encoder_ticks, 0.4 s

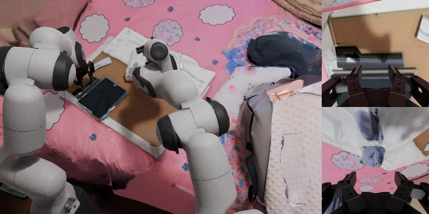R joints 35 56 -4 -73 -5 174 144, 757 174 162, 62 35 -70, -50 87 -1, 72. L joints -4 31 18 -118 -27 142 -78, 554 440 39, -3 -12 -99, 92 -38 2, 50. Camera -153 -170 1235, 49 15 -86, 30 -95 0
2450,2681,2000,1212,1993,4033,3689,72,1998,2405,2257,703,1744,3660,1156,50

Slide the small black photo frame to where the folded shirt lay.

2431,2561,2021,1096,1993,3996,3669,75,1957,2428,2271,670,1760,3763,1128,50
